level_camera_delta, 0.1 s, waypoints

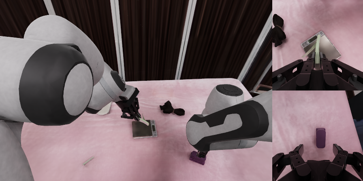R 253 649 334, -1 100 -1, -39 -1 -92, 70. L -15 651 501, 48 87 -13, -48 14 -86, 10. Camera 744, -2 68 73, 100 3 0

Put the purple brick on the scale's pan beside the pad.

R502496487502502499500 L506505505499498500490
